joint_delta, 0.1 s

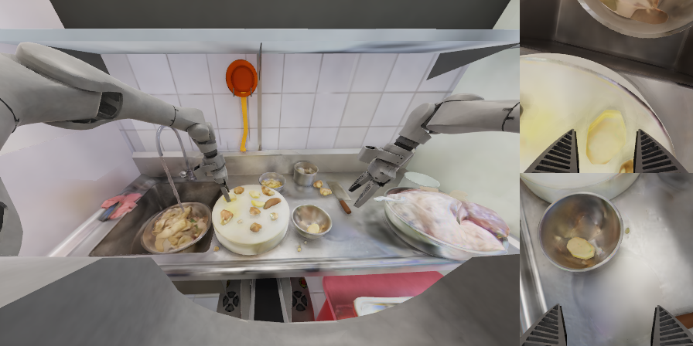R joints 34 -80 -127 -96 30 -29 73, 225 -376 196, 3 31 -95, 94 -32 -8, 98. L joints -24 33 134 -79 118 -35 45, 331 190 112, 5 -16 -99, 96 26 0, 63. Base. Camera -233 24 618, 84 0 -55, 0 -100 -1

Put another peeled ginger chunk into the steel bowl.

R500500500500500500500501 L511496499507500503496501 B500500500
